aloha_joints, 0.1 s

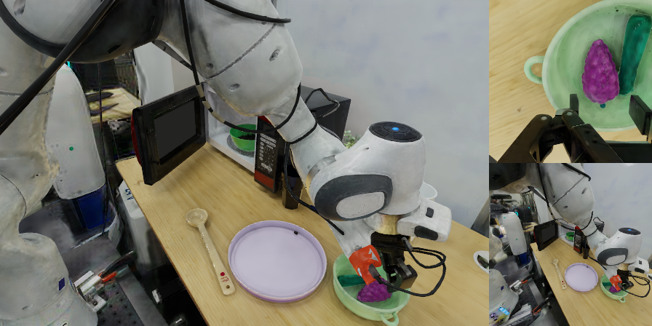R joints -41 27 5 -115 0 157 -4, 535 -393 77, 18 -12 -98, 56 83 0, 56. Camera 58 -473 572, 59 63 -50, 73 -68 1
[-0.709, 0.469, 0.080, -2.015, 0.003, 2.732, -0.075, 0.63]

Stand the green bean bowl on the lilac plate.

[-0.696, 0.350, 0.086, -2.061, 0.002, 2.654, -0.050, 0.64]
